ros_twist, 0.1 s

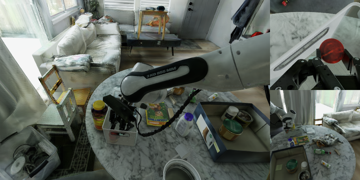R 685 307 50, -8 50 -86, 99 16 0, 43. Camera 366 465 595, 61 -49 -63, -60 -80 5

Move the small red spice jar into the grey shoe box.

twist: {linear: {x: 0.001, y: 0.004, z: 0.000}, angular: {x: -0.02, y: 0.02, z: -0.01}}
gripper: {position: 0.003}
